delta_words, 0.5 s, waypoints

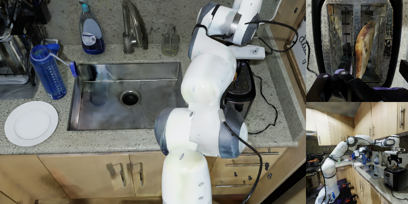R 302 882 763, 1 100 -3, -100 1 1, 74. Camera 1096, 0 83 56, 100 0 0

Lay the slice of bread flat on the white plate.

R right 1 down 6 away 5 tipaway 1 close 62
